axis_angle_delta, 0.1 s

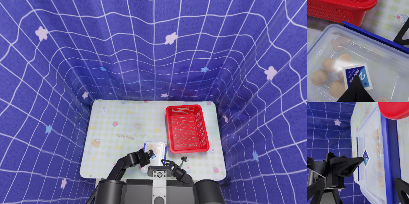R 195 -37 127, 59 76 -27, -6 -29 -96, 100. L 240 51 97, 27 -67 -69, -93 -38 0, 0. Camera 21 8 1299, 46 3 -89, 3 -100 -2

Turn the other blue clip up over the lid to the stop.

right position: -0.4 1.2 0.4; rotation: 0.34 -0.23 0.91 1.7; gripper: 10.0
left position: -0.3 0.8 -2.3; rotation: 0.64 0.76 0.15 4.0
